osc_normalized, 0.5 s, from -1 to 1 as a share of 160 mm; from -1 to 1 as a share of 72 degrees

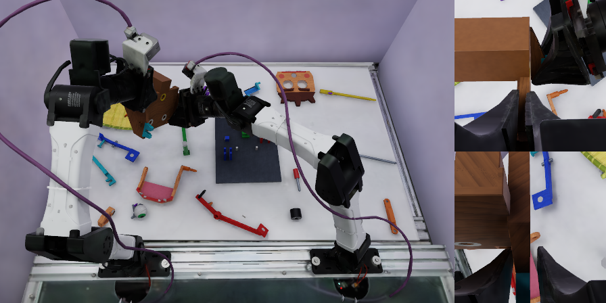R 347 185 231, 30 88 -38, 69 -47 -55, 19. L 324 217 366, 68 -47 -56, -57 -82 0, 8. Camera -164 54 954, 49 -2 -87, -2 -100 1

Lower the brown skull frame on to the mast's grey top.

[0.002, 0.002, 0.009, 0.000, 0.000, 0.000, 0.54, -0.002, -0.009, -0.003, 0.000, 0.000, 0.000, 1.00]
